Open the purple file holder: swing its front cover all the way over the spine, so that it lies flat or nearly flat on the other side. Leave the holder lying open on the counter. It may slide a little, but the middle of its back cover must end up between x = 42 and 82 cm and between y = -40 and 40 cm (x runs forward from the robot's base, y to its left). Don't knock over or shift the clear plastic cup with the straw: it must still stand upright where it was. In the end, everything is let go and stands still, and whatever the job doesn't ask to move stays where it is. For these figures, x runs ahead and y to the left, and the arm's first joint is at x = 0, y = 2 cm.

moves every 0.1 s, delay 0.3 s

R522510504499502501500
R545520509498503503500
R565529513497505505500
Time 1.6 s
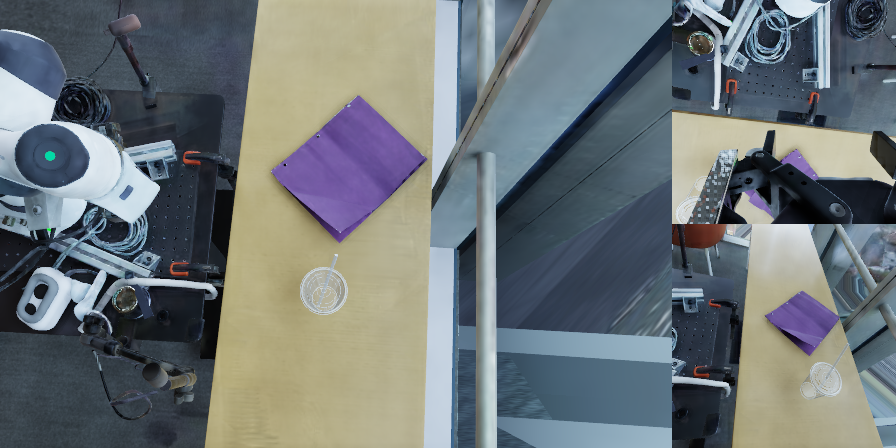C575 R411726328487595529486470594088e305652338

R576534516497505507500
R582535515496506508500
R584535513496506508500
R585535512497506507500
R585535511497506507500
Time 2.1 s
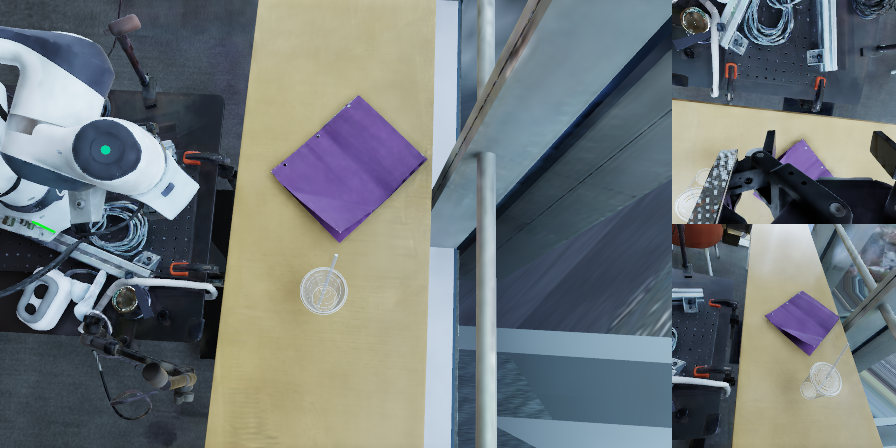C575 R426734331487596526490472596088e319647337

R584536510497507507500
R584538510496507507500
R583540509496507506500
R583542509496507506500
R582545507497507506500
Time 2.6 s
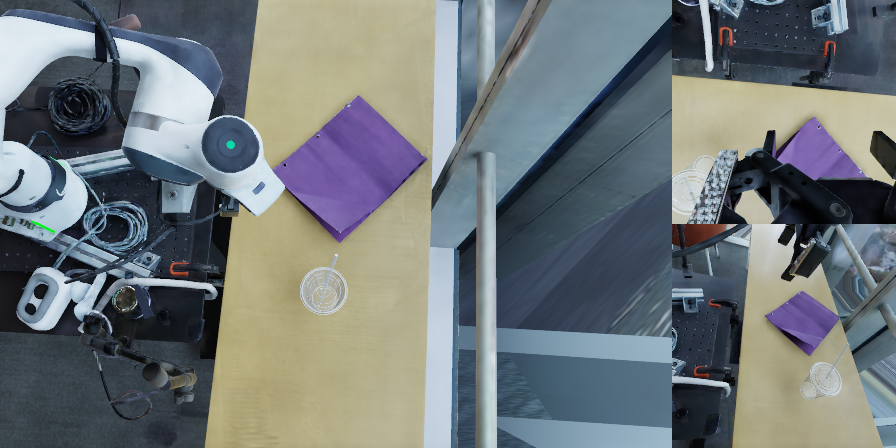C575 R456749336481595523499477597088e356645339

R581547506497507506500
R579551503497507506500
R576554502497507506500
R569557498497506506500
R563559495497506507500
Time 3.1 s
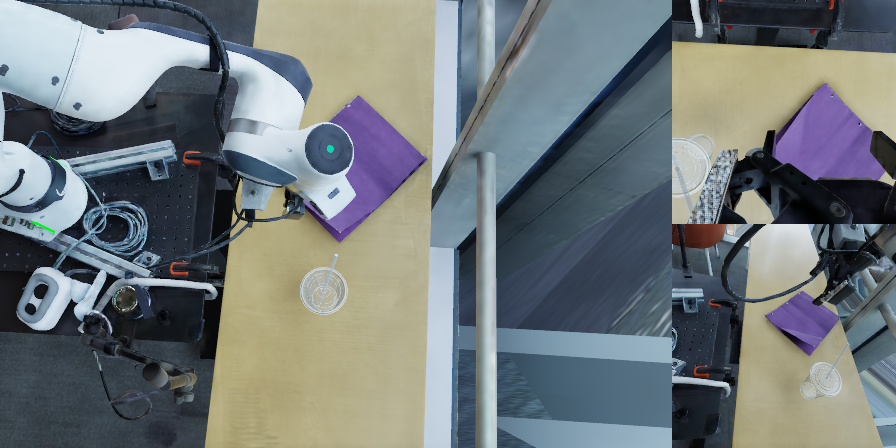C575 R479764338477595520507481598088e383655341

R551556492498506507500
R542552489499506506500
R530544487499506505500
R522536487500505504500
R514527489500505504500
